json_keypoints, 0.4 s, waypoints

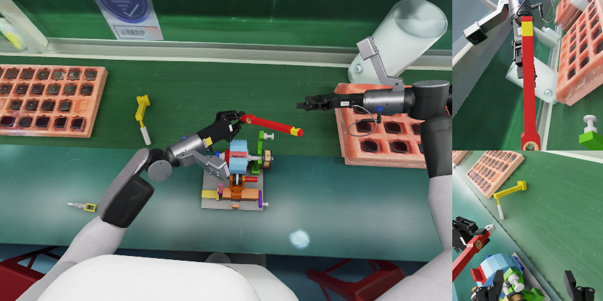R 489 -238 271, 22 83 -51, 62 -52 -58, 69. L 449 -64 244, 59 -80 -11, -51 -26 -82, 13. Camera 142 -32 841, 33 1 -94, 4 -100 0
{"right": {"points": [461.8, -337.5, 332.0, 461.1, -214.4, 296.9, 516.5, -260.9, 245.2]}, "left": {"points": [377.7, 31.7, 257.3, 440.5, -68.3, 230.0, 457.1, -59.8, 257.1]}}

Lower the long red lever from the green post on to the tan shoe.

{"right": {"points": [461.1, -337.3, 331.5, 460.4, -213.8, 296.9, 516.5, -261.3, 244.3]}, "left": {"points": [383.1, 48.5, 253.9, 457.4, -45.9, 245.2, 466.7, -37.8, 261.0]}}
